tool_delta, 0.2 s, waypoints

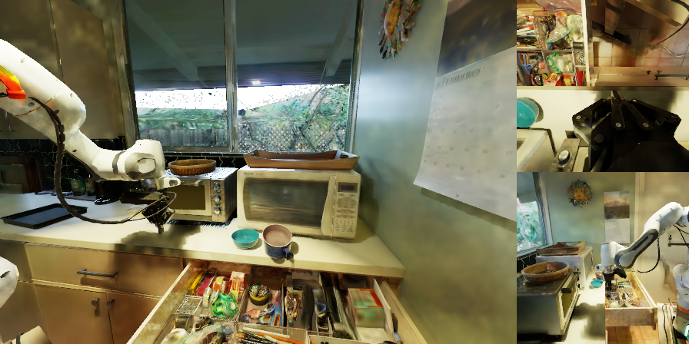R -379 362 703, 3 100 1, -99 3 15, 0. Camera 689, 0 19 98, 100 0 0

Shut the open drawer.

R528467512492503501501
